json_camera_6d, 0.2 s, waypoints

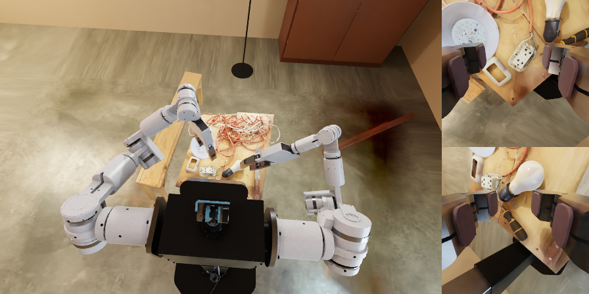R 140 105 1288, -66 33 67, 75 24 62, 64. L -73 20 1269, 12 51 85, 54 68 -48, 102. Camera 1273, 1 -50 -86
{"right": {"position": [0.140, 0.105, 1.288], "rotation": [-0.049, -0.913, 0.405, 0.749, 0.235, 0.620], "gripper": 0.064}, "left": {"position": [-0.073, 0.020, 1.269], "rotation": [0.830, -0.525, 0.191, 0.545, 0.685, -0.484], "gripper": 0.102}}

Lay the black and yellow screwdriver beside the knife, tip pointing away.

{"right": {"position": [0.093, 0.164, 1.292], "rotation": [-0.411, -0.870, 0.272, 0.768, -0.170, 0.618], "gripper": 0.061}, "left": {"position": [-0.073, 0.020, 1.269], "rotation": [0.829, -0.525, 0.192, 0.545, 0.685, -0.484], "gripper": 0.101}}
